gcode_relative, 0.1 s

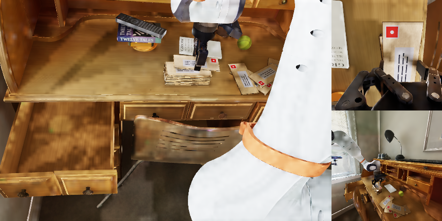R 595 -181 83, 0 0 -100, -95 31 0, 69. Camera -70 233 713, 58 -29 -76, -32 -94 11

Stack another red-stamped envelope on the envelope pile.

G91 G1 X1.2 Y2.8 Z-1.9 A0.0 B0.1 C1.1 S40.4
